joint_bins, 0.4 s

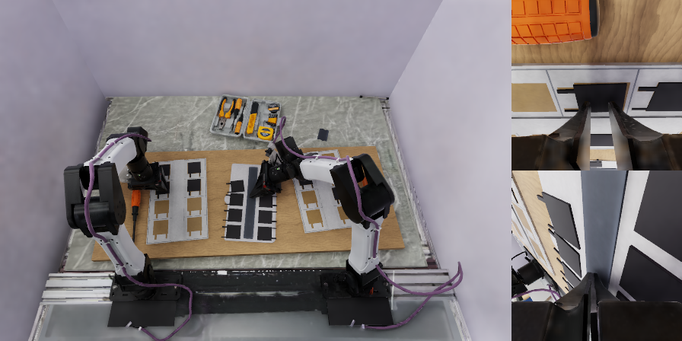R joints 28 114 63 -10 -40 41, 292 -7 32, 3 74 -67, -2 -67 -74, 0. L joints 5 104 69 -56 0 -92, 317 298 36, -3 0 -100, 99 12 -3, 19. Camera -164 10 964, 50 -2 -86, -1 -100 2

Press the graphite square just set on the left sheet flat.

128 128 128 128 128 128 0 127 115 141 113 128 128 53
